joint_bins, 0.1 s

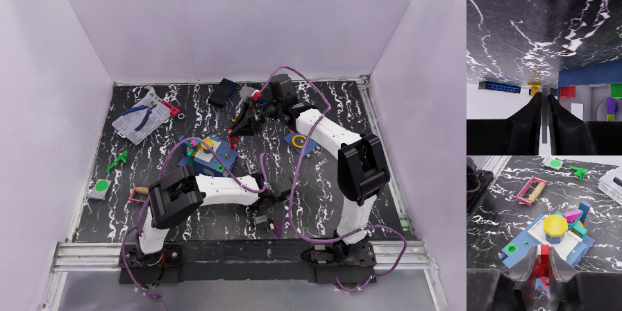R joints 27 108 84 -7 -75 -30, 332 42 230, -24 96 -15, 97 24 -1, 11. L joints -71 114 76 -45 -30 96, 234 -25 62, 50 6 -87, -24 97 -8, 5. Camera -178 29 962, 50 1 -87, -1 -100 -1

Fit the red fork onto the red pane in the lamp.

128 128 128 128 128 128 0 129 126 125 130 128 129 0
